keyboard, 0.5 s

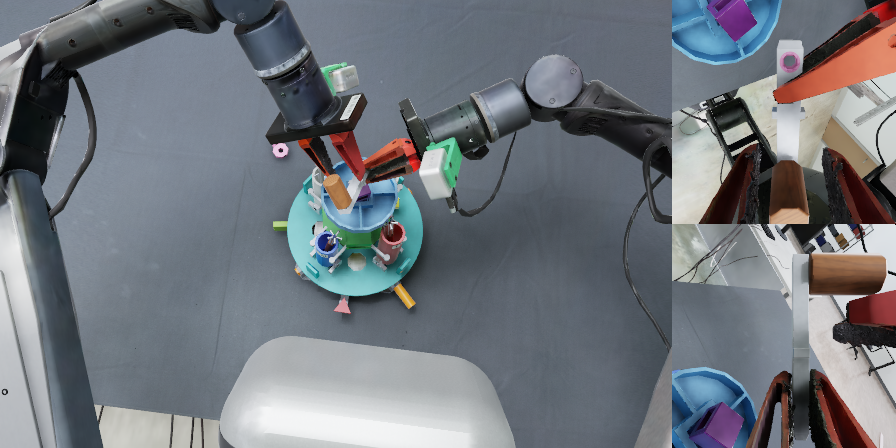R 38 695 258, -90 26 -35, -41 -73 54, 8. L 8 655 240, 42 75 -52, 84 -53 -8, 31. Camera 1027, 0 96 26, 100 0 0

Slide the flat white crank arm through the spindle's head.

R> x8 L> d4 f8 s6 k1
